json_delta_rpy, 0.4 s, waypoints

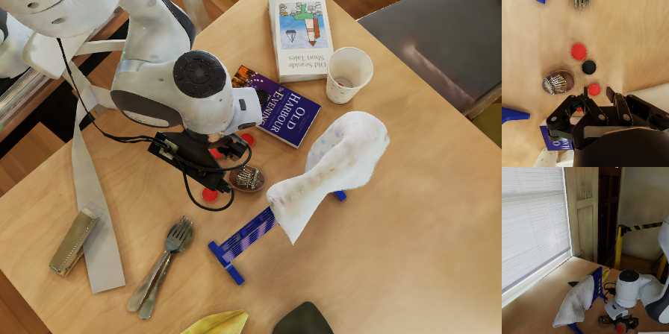R 450 127 18, 0 -1 -100, -99 -15 0, 50. Camera 687 -45 941, -16 20 -97, 77 64 0

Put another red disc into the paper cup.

{"arm": {"position": {"x": 4.4, "y": 0.8, "z": -3.9}, "rotation": {"roll": 0.1, "pitch": 0.0, "yaw": 0.0}}}
